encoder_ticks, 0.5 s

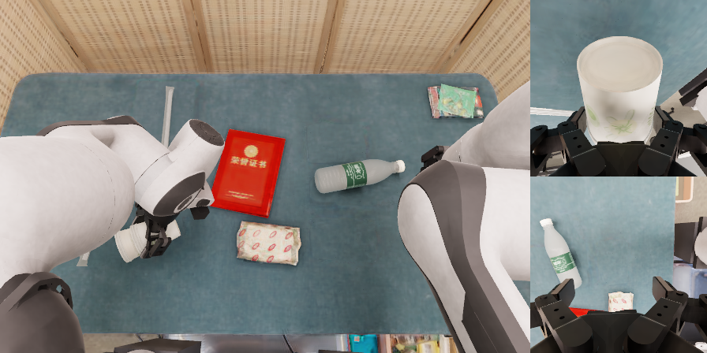R joints -1 -40 1 -153 1 113 45, 333 -248 315, 1 0 -100, -100 1 -1, 85. L joints -25 8 14 -148 25 119 -10, 298 273 86, -44 50 -75, -86 -47 19, 71. Camera 157 2 874, 36 1 -93, 6 -100 1
2040,1589,2058,308,2058,3333,2558,85,1759,2136,2204,359,2330,3399,1936,71

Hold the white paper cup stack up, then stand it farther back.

2040,1589,2058,308,2058,3333,2558,85,1778,2153,2214,477,2284,3274,1950,71
